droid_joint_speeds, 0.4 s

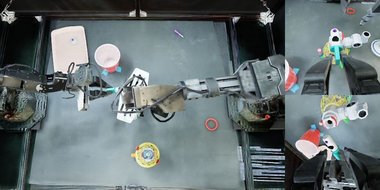R joints 8 20 -25 -19 86 -150, -3 31 225, 29 17 -94, -91 36 -22, 28. L joints 2 -23 56 -37 -5 32, 21 93 176, 5 -87 -49, -99 -10 6, 7. Camera -207 -15 934, 27 -1 -96, 0 -100 1

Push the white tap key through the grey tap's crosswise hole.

[0.00, 0.00, 0.00, 0.00, 0.00, 0.00, 0.54, -0.06, 0.15, 0.44, 1.73, -0.68, -2.28, 1.00]
